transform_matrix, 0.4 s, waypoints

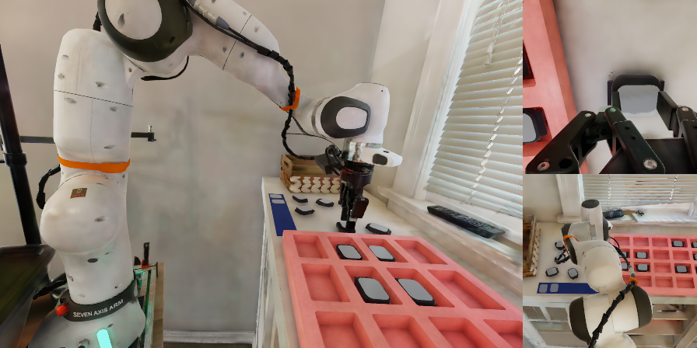R 584 -93 31, 0 0 -100, 46 89 0, 42. Camera 150 -474 286, 39 89 -26, 92 -38 7
matrix: -0.890 0.456 0.004 0.584 0.456 0.890 -0.003 -0.093 -0.005 0.000 -1.000 0.031; gripper: 0.042

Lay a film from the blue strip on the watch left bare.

matrix: -0.890 0.456 -0.001 0.581 0.456 0.890 -0.003 -0.093 0.000 -0.003 -1.000 0.025; gripper: 0.002
